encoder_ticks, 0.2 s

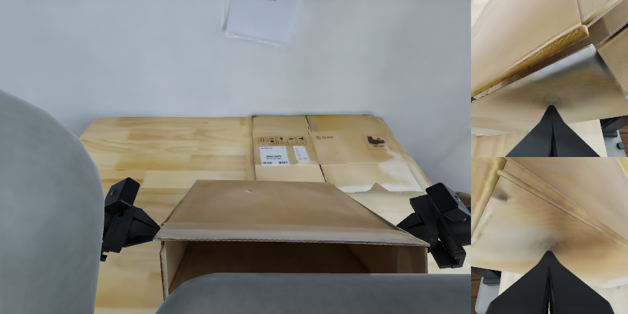R joints -43 108 -83 -121 32 -40 -50, 244 -205 236, 3 86 -50, 100 -4 -1, 0. L joints -53 101 -91 -118 32 -38 -50, 249 182 234, -2 -88 -48, -100 1 2, 0. Torso joints 660. Base. Camera 66 62 632, 69 -1 -72, 0 -100 1
1558,3281,1105,671,2408,1588,1485,0,1442,3192,1008,711,2413,1616,1476,0,660,0,0,2048

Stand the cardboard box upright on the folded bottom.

1517,3312,1136,638,2479,1627,1419,0,1397,3217,1036,681,2478,1660,1413,0,660,0,0,2048
